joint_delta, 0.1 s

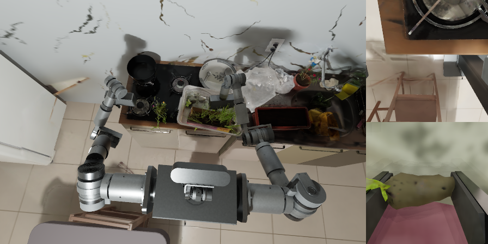R joints 154 -101 -99 -43 5 118 8, 507 -151 76, -19 -3 -98, 15 -99 0, 38. L joints -124 -75 115 -113 -37 134 -40, 459 423 165, -1 1 -100, -2 -100 -1, 80. Camera -9 47 1308, 33 2 -94, 8 -100 0

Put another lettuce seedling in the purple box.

R524498505510502517500497
